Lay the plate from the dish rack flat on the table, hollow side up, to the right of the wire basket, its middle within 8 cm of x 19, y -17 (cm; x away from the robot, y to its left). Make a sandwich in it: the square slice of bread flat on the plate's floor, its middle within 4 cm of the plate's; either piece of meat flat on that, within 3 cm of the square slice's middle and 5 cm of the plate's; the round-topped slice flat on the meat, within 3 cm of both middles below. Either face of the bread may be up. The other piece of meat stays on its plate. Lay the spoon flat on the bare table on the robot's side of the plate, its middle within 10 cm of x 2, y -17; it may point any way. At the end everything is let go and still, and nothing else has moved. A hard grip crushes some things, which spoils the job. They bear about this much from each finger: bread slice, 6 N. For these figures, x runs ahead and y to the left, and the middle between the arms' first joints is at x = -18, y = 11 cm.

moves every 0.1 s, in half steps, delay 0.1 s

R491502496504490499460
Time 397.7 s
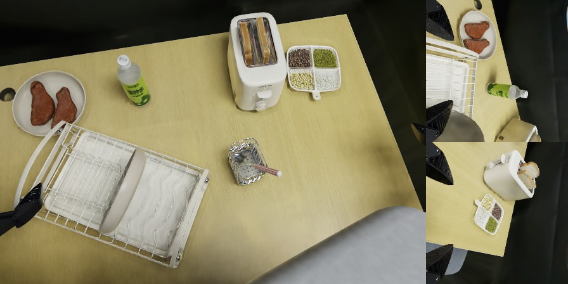C571 R615663325456560567584502554092e599654220 L401661289520557580597499476092e445652184

R479502493507482497460
R459510483513464495460e525490461
R440512476520448492473e542484452
R440522468521442490488
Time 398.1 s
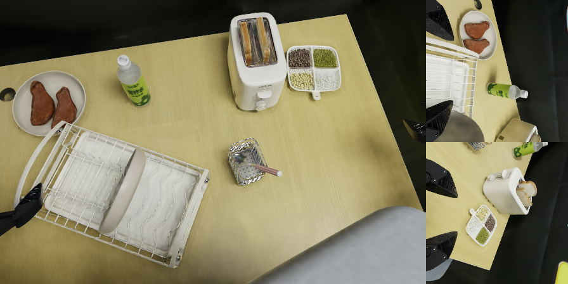C571 R608663324444556562571493570053e602653216 L401661289520557580597499476092e445652184

R433522470521438490495
R429520472523436491500e561476495
R428516474523436491500e571470504
R431522468521436488500
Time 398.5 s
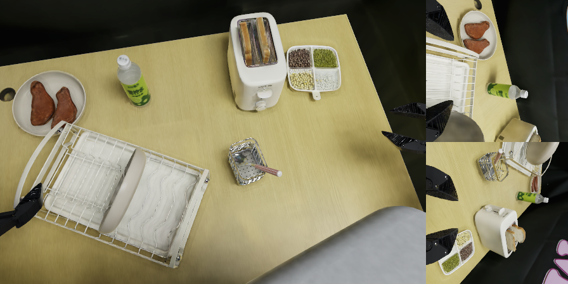C571 R593665318425551542533474591045e611650214 L401661289520557580597499476092e445652184

R427522471523436489500
R425516477525436491500e549474556
R425512477525436491500e553468565
R430516474523434487500
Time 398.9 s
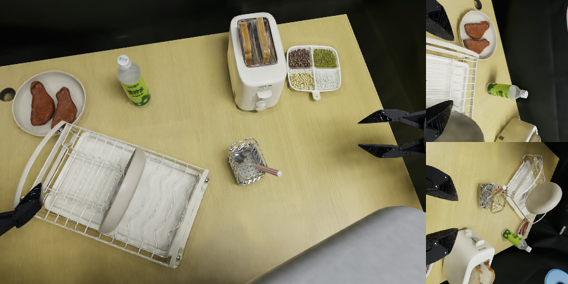C571 R579668312416552513487456589045e620645222 L401661289520557580597499476092e445652184

R426516473523434489500
R425512479525434491500e508476592
R425510479525434489500e507470594
R429512478525434487500
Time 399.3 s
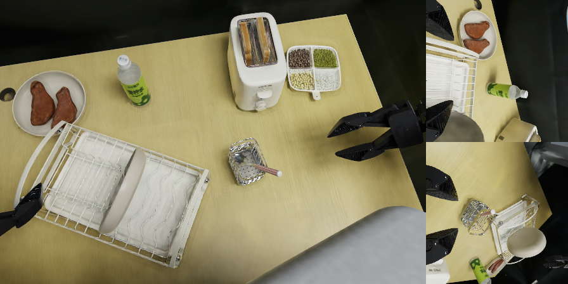C571 R564672306421559484446444563045e623641239 L401661289520557580597499476092e445652184

R425512477525434489500
R431512478525438489500
R435512479525438489500
R452508485518454492500e477462575
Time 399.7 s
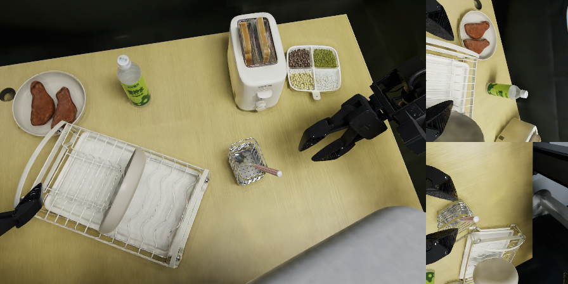C571 R549674301438569463422441522045e620635257 L401661289520557580597499476092e445652184

R471504493512472494500
R490504498505488495500
R496500499
hold
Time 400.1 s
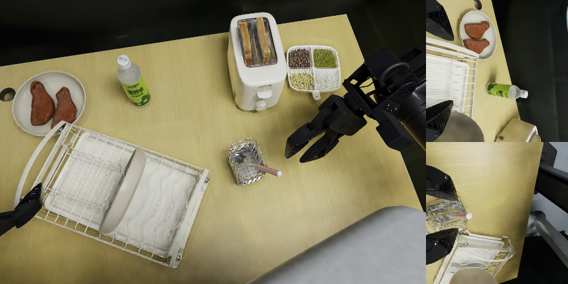C571 R544675299447573458418443504045e616631266 L401661289520557580597499476092e445652184

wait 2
R492510500
R484520500502500502500
R466538496
R457552492501500504500e474510508
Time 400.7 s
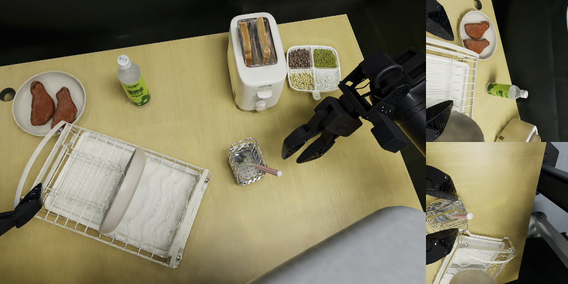C571 R542678299447574458418443502045e615632266 L401661289520557580597499476092e445652184

R456550484e483506504
R471542481
R477526485500500500460
R485518486500500502460
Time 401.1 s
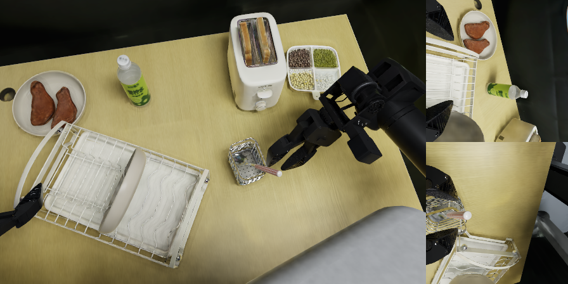C571 R535687297446574459419442502041e611634267 L401661289520557580597499476092e445652184

R493506494500500502463e509490506
R497502497500500500482e512486509
R506502501500500498486
R502502500500500500486
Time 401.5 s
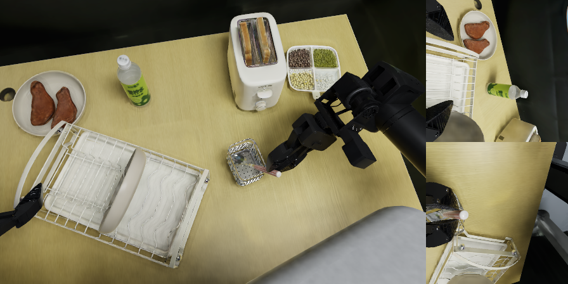C571 R533689295446573459419441502014e611634267 L401661289520557580597499476092e445652184

R505484497500500500486
R507468495
R512430490
R518402486
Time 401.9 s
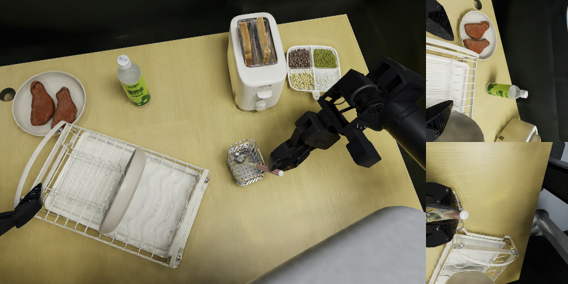C571 R534683295446573459419441503014e615631266 L401661289520557580597499476092e445652184

R520388484e571434504
R520388484e566428507
R517418487
R510446490
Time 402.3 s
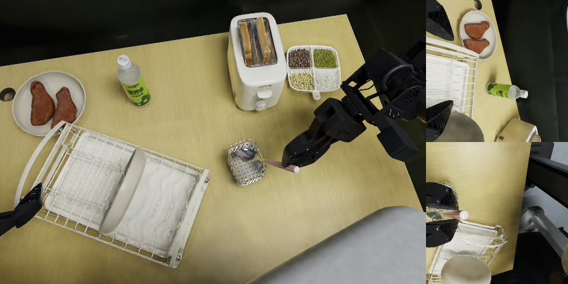C571 R538662292445573459419441503014e627621266 L401661289520557580597499476092e445652184

R503476495
R502490500
hold
hold
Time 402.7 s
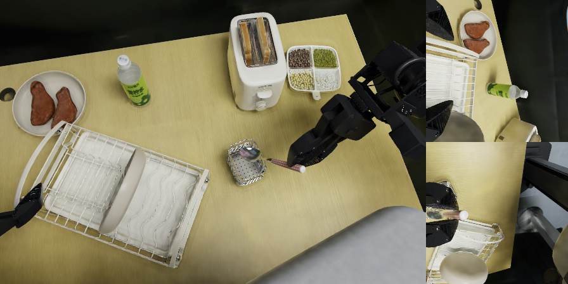C571 R539658291446573459419441502014e630618266 L401661289520557580597499476092e445652184

R509504496508496502490
R519510490516490504490
R542524479531482509490
R558534468544474514490
R574542461552470514490 Le490494488
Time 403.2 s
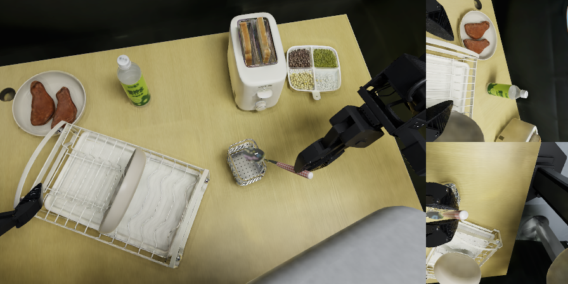C571 R544661288446577466423439483014e633618262 L401661289520557580597499476092e444651184

R575542458554468514490 Le487492485
R575546458552470514490
R571550459550472515490
R592566455555468512490e566466310
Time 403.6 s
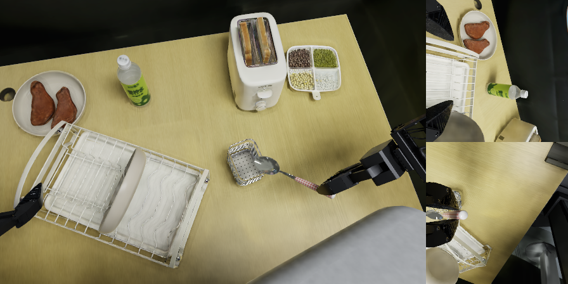C571 R556669281443580482435443449014e640620246 L401661289520557580597499476092e443651183

R619588445563460512490e576414253
R646610437569456512490e566382218
R672622420576444509490e550362208 Le489492487
R660590407569434503490e538366250 Le489492485
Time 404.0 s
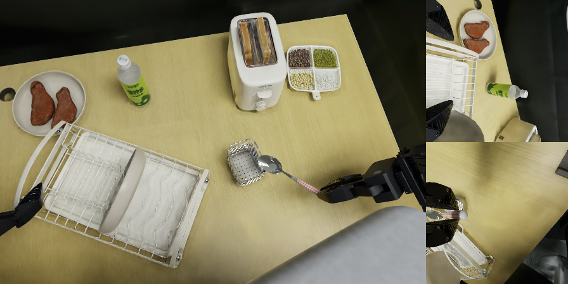C571 R560682282438578498436448444014e646618229 L402661289520556580597499476092e443651182

R677602368570420497490e522360267
R685620335569410493490e510368299
R667628312554412488490e505390351
R640636298535420483490e503420406
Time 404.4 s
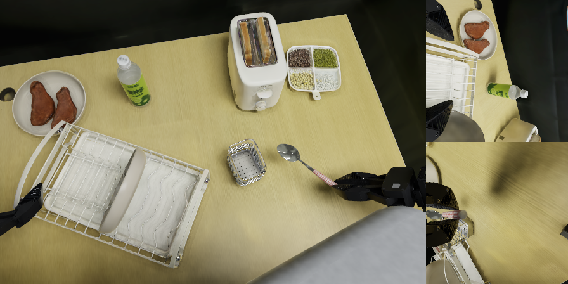C571 R575694287433572520443467425014e648611206 L402661289520557580597499476092e442650181

R592620322513438487490e503452458
R549598372498464491490e503484495
R518554447495492497490 L505500495498506500460e483488484
R500518500 L511500488496514499460e476484480
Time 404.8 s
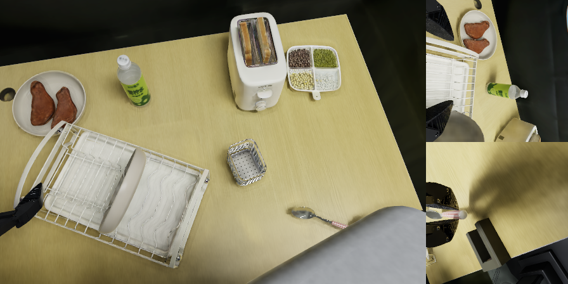C571 R590713262434575506467479408014e649603198 L402660289521557580597499475090e441649180

R500510502500500500516 L518504473492528500460
R500504500500500500516e509492516 L530504466490538498465
R502500500500500500514e511488517 L530506458488544497479
R503502495498498500507 L533506454488548497488
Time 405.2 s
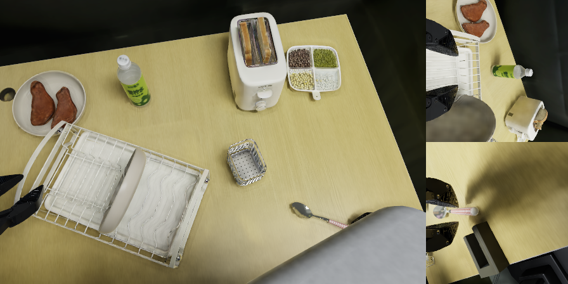C571 R589714263434575507467480408025e649604200 L408660283539560570589496454044e433644177

R507492495 L533506454488550499500e433444477
R509480496 L535506455486550499500e431436478
R517454498 L534510450484550498500
R523432497 L537510453486550497500
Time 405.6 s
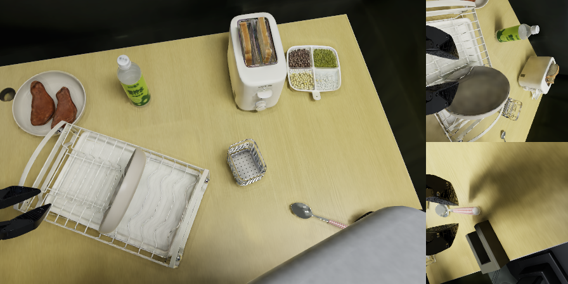C571 R590711263434575506468479408029e650601199 L415661274561564547567490426036e421634174

R526414504 L537508455486548497500e444442504
R526404510e499442467 L539506455486550497500e441434507
R521400523e499448477 L533508454486548499500
R517402533 L533508454486546497500
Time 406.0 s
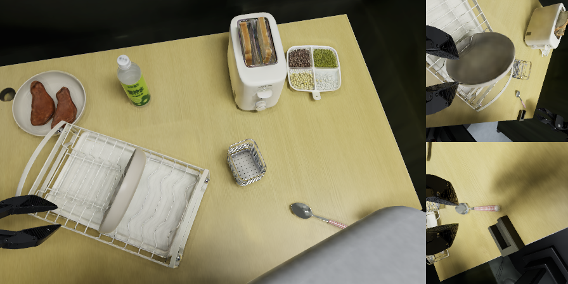C571 R595694264433574506468478408029e650592193 L423661265574565517537482409036e411623175

R510426529 L523506470492532498500e464452514
R505452522 L514504483494520499500e467450509
R504478509 L505506487496510501500
R501492504 L503504495
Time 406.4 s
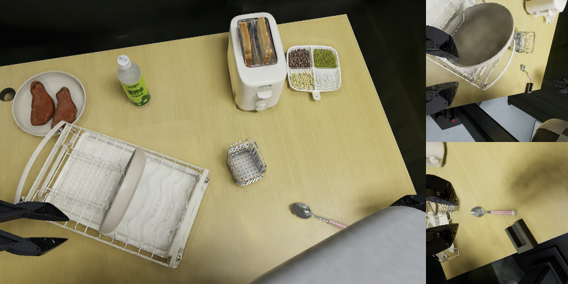C571 R597681269434575506468479408029e649588191 L428662259576565498517477404036e404616178

hold
hold
hold
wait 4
R495492515500506498514 L508508502499500504500
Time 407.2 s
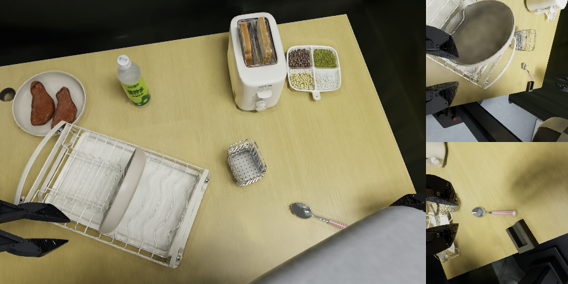C571 R597681269434575506468479408029e649587191 L428662259576565497516477404036e404615178

R489484532500510498514 L516516504498502508500
R472460570503518497511 L536532504495504511500e480464506
R461446600504526493505 L548542507496506516500e475452511
R448432620508528494500 L550546497495508513500
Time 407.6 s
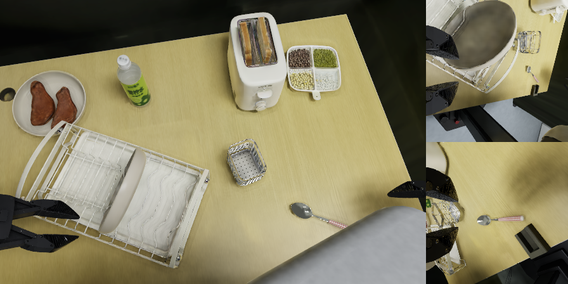C571 R594677278437577513455478413042e650589195 L433666261572569497518477404036e402612179

R446432623508530494500 L546546496496506509500
R441436626508530492500 L540540495497504505500
R439440626508530492500 L534532495
R435448623506530493500 L524522495498500500464e494490507
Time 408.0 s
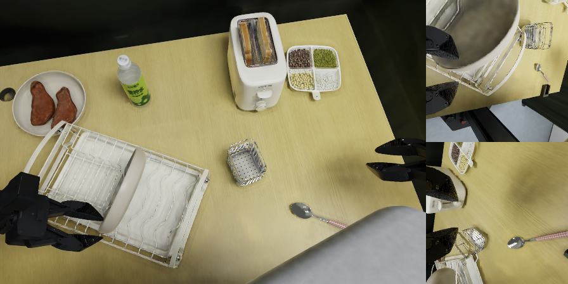C571 R583665301447579529435484426043e654592215 L441675261568573493516476404036e400608181

R436458621504532493500 L515516497498500500464e495490505
R430470618504532491500 L505508497500502502473
R428482611502532490500 L503502495500502500492
R423494604500532490500 L501502496500500500493
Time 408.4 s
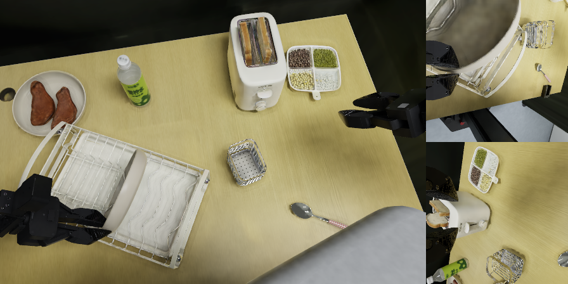C571 R569656326460580544418489444043e651582245 L444677261567574493516476404008e400608182

R421502603500532490500 L500502498498500500493
R415506602500532490500 L498498500497500495493
R411508605500532490500 L494496501497500493493
R412504601502530492500 L487488503495500485493
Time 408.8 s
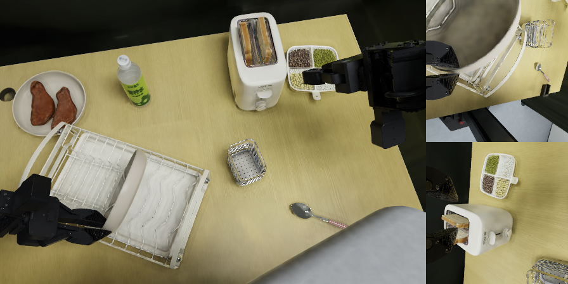C571 R552655348477582553406495466043e634569273 L444677261569572493516475404007e400608182

R416504598502530492500 L480482508493500478493
R439504572501522494500 L475482513489500475493e486488542
R456500548503514497500 L472484514490500473493e487494546
R486502524500508498500 L468488513491500475493
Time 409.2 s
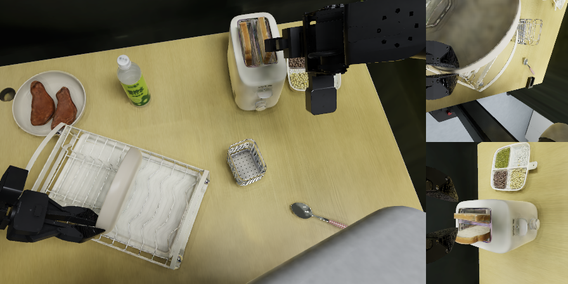C571 R537656365490582556401500484043e612567289 L441674261580559488510467406007e399608188

R494500507 L468490513492498474494
L474490517492498474494
L478490517492498474494e510530545
L486490517496498481494e502508537
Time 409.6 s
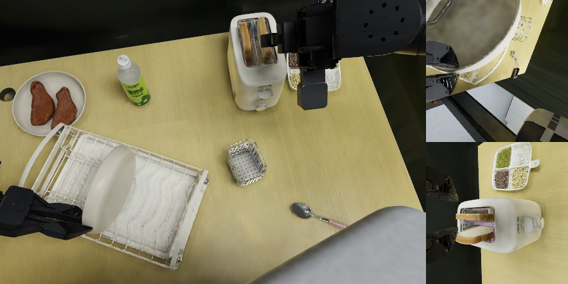C571 R536656367492582557401500486043e609567291 L435672262589542484503459409007e400614195

L488494510496498489494
L493496505
L495496505
L499496504
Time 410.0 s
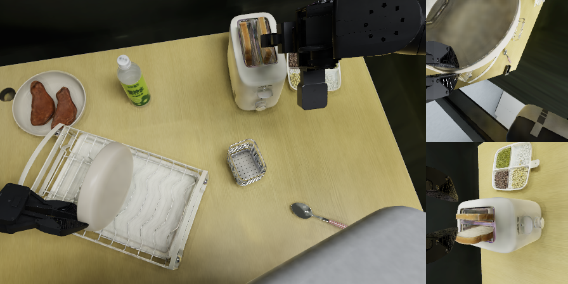C571 R536656367492582557401500486043e609567291 L433672264592535484501456410006e400616199

L499496504
L497496503
L497496503
L500496502
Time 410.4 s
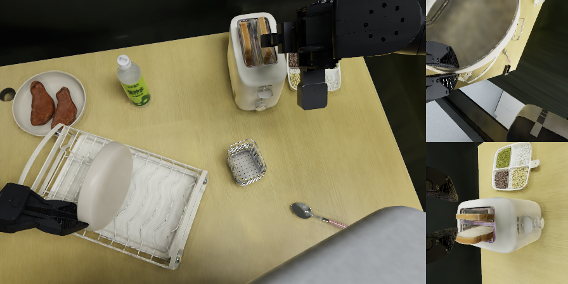C571 R536656367492582557401500486043e609567291 L433672264592535484501456410006e400616200

hold
hold
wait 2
L498498502500502500494
L498498500500504498494
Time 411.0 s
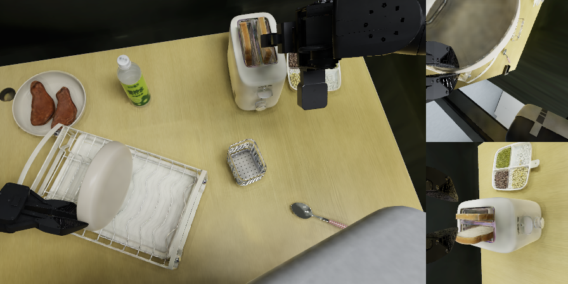C571 R536656367492582557401500486043e609567291 L433671264592535483500456410006e400615200

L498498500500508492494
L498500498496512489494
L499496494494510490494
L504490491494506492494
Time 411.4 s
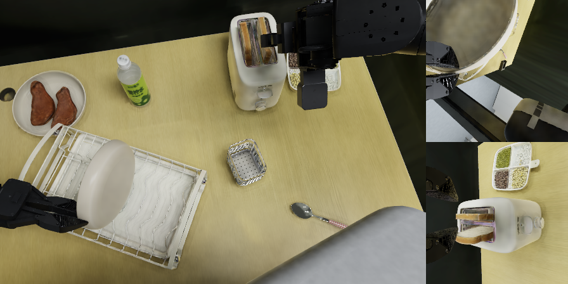C571 R536656367492582557401500486043e609567291 L434670265593529479493457410006e398611206

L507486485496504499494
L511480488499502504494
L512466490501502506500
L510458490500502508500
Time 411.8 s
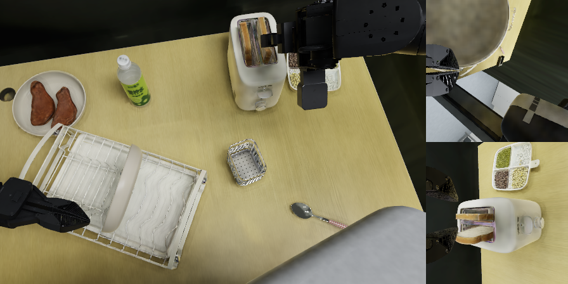C571 R536656367492582557401500486043e609567291 L436666263593528477491456411000e396605207

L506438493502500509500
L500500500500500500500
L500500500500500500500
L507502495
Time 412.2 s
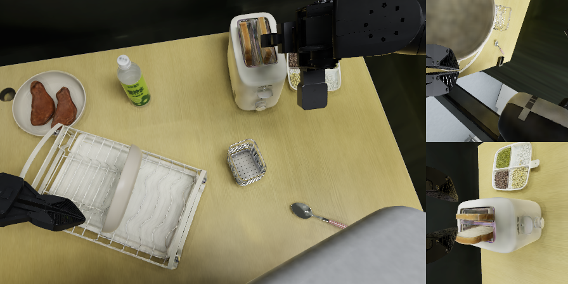C571 R536656367492582557401500486043e609567291 L437660264592532477493457410000e394598204

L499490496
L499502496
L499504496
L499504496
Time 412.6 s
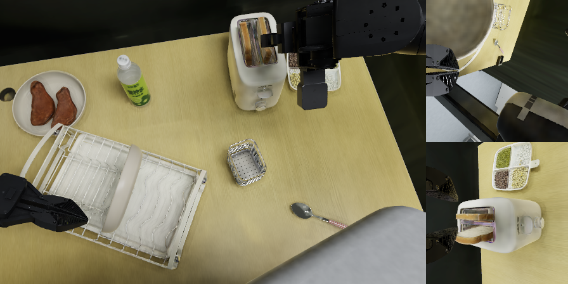C571 R536656367492582557401500486043e609567291 L438658263592532477493457410000e394598203

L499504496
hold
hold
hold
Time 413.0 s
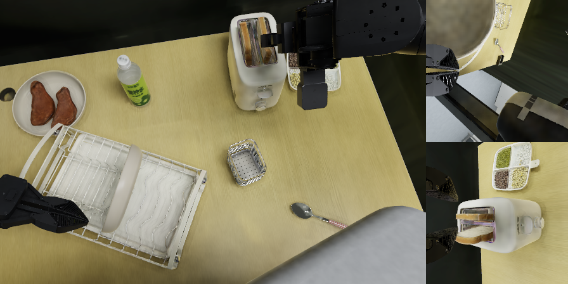C571 R536656367492582557401500486043e609567291 L438659263592532477493456410000e394598203

hold
L496504499503498505536
L494508499506494510536
L487514493509488523529
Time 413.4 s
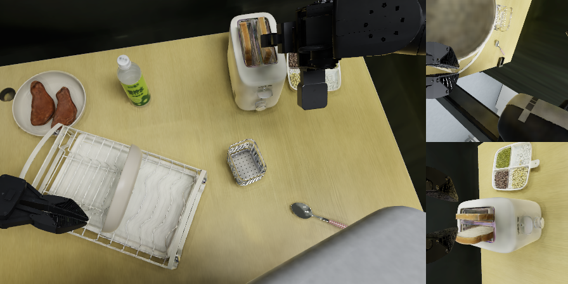C571 R536656367492582557401500486043e609567291 L437659263592534479495458409014e394596202

L482522488513484532512
L477522483514484536500
L480524481513482534500
L486518482509488525500
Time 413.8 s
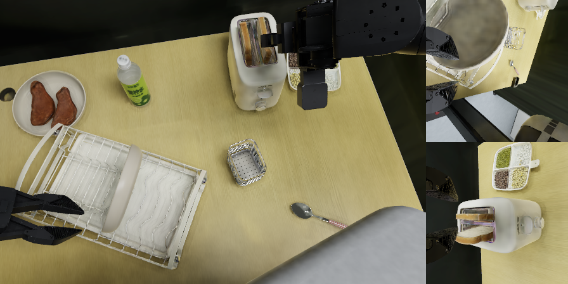C571 R536656367492582557401500486043e609567291 L433664263583555496516470406034e393583195

L492512482505494515500
L500506492503498507500
L502502492
L503502497
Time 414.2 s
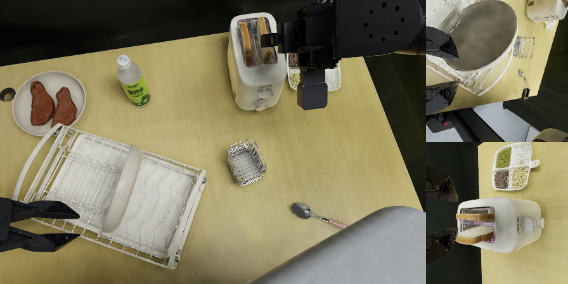C571 R536656367492582557401500486043e609567291 L432665262578563502523475406034e393575191

L501502496
L500502498
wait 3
L508508500498498500500
L516514500498496498500
L536524502501494496500
